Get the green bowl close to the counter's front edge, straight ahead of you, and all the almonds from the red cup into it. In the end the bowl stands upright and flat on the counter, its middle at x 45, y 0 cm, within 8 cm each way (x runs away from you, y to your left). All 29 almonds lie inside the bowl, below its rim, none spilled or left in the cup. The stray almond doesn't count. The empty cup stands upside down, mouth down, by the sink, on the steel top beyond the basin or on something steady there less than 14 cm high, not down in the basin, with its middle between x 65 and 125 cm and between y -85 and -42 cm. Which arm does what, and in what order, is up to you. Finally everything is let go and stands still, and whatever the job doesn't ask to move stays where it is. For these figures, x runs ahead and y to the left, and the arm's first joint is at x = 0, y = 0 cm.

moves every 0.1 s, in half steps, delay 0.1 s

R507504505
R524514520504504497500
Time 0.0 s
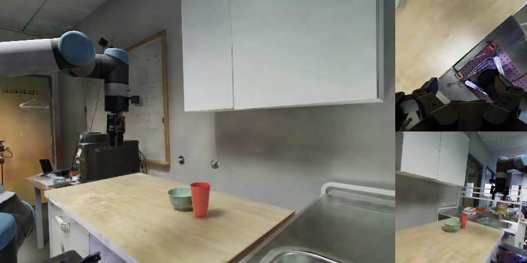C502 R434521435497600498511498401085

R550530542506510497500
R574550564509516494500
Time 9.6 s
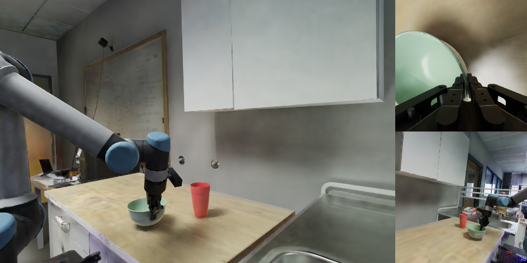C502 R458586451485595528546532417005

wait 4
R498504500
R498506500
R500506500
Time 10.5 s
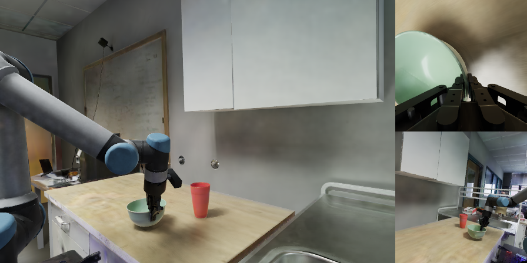C502 R458587451484595528546532417005

R500508500
R500508500
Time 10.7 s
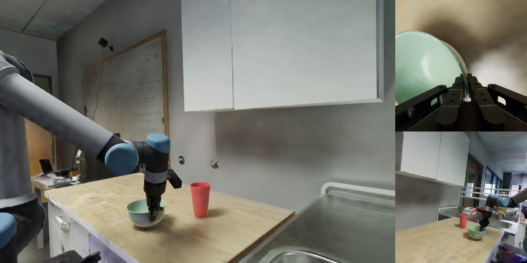C502 R458587451484595528546532417005

R500508500
R500506500
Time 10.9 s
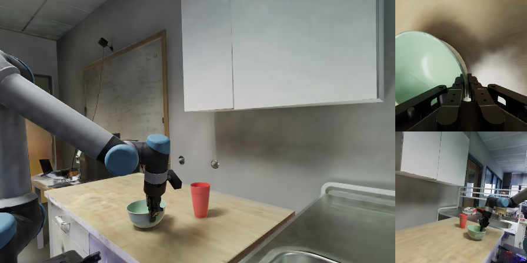C502 R458588451484595528546532417005

R500506500
R500506500
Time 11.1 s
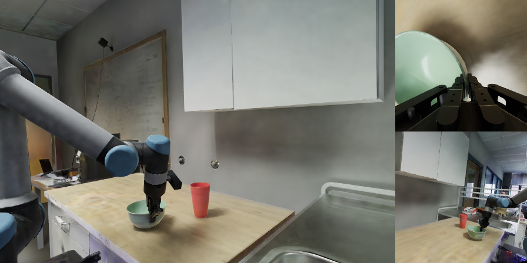C502 R458588451484595528546532417005

R500508500
R500508502
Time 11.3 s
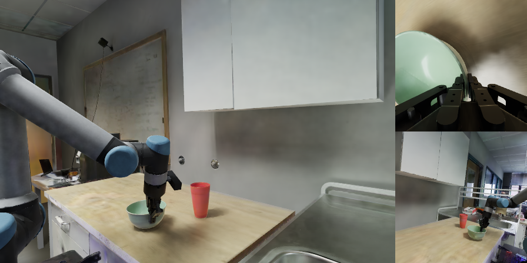C502 R458588451484595528546532417005

R500500500
R500500500
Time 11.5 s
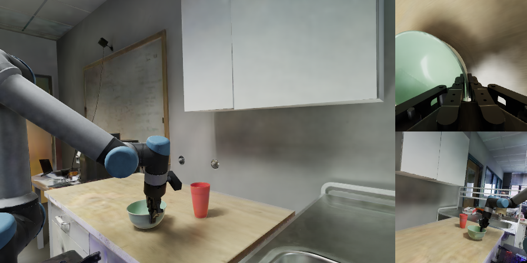C502 R458589451485595528546532417005

R500498500
hold
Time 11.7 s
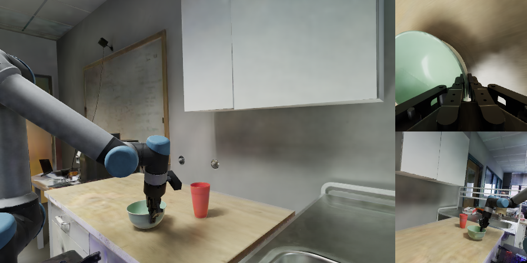C502 R458588451484595528546532417005

hold
hold
R502500500500500500540
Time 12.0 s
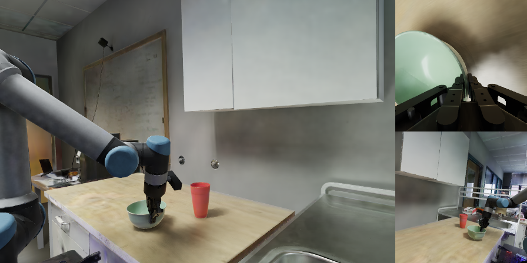C502 R458589451484595528546532417005

R502498500500500500540
R502492498500500500540
